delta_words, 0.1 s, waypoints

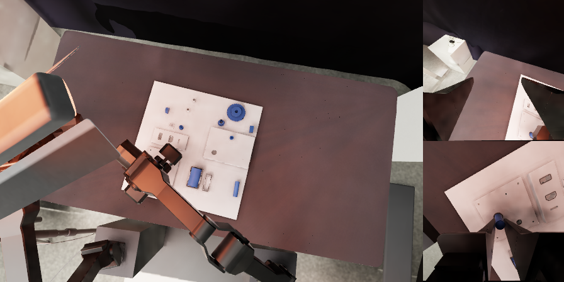R -181 914 63, -11 99 9, 66 0 75, 13. L -381 663 180, -13 63 77, 98 -2 18, 86. Camera 965, -1 98 18, 100 1 0

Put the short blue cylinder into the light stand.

R tipaway 0 open 18 L up 1 cw 1
